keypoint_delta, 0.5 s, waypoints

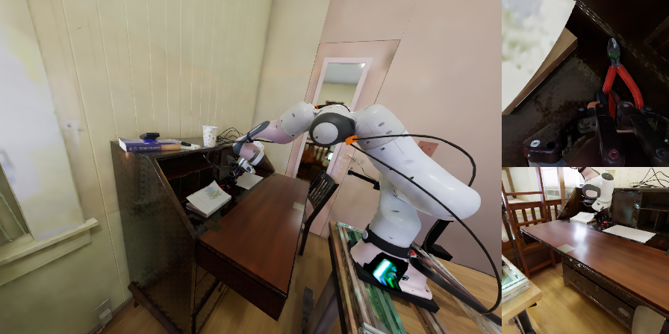R -90 423 797, -48 86 -15, -31 -1 95, 10. Camera 438, 5 32 95, 99 -16 0

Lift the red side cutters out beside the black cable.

R578319509492501522503501504
